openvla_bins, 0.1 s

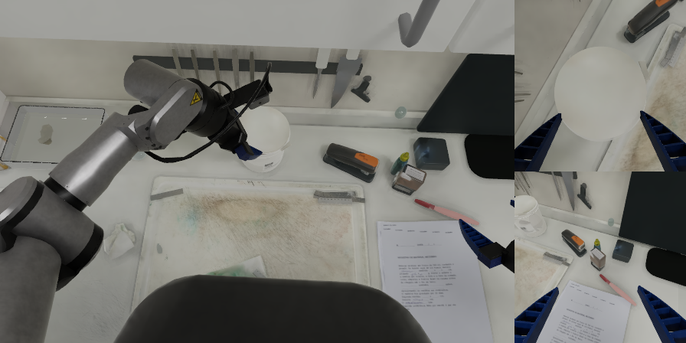R 410 80 692, -27 -43 86, 94 -30 15, 102. L -24 -81 864, 45 16 88, 45 81 -38, 100. Camera 884, 0 -42 -91

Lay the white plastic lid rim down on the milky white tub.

128 128 128 128 128 128 255 127 129 128 128 128 128 236
